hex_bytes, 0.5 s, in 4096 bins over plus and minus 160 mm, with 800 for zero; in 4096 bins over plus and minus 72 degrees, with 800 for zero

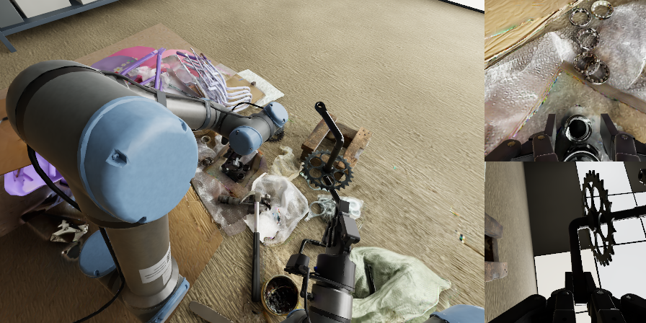R 234 483 204, 29 -14 95, 5 -99 -16, 13. L -58 714 488, -53 85 5, 9 0 100, 44. Camera 779, 1 83 56, 100 -1 0

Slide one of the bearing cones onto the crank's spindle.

800800800800800800FFA7AF8138AB8008008007EC
